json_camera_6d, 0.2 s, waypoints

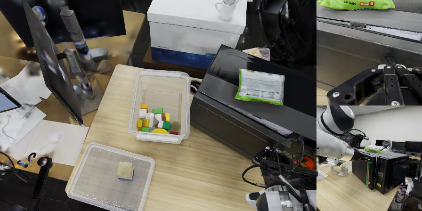R 369 132 679, 22 -62 75, 97 19 -13, 0. Camera 889, 0 -48 -88
{"arm": {"position": [0.369, 0.132, 0.679], "rotation": [0.056, -0.759, -0.649, 0.973, 0.187, -0.134], "gripper": 0.000}}

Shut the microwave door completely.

{"arm": {"position": [0.374, 0.116, 0.696], "rotation": [0.084, -0.762, -0.643, 0.975, 0.195, -0.103], "gripper": 0.000}}
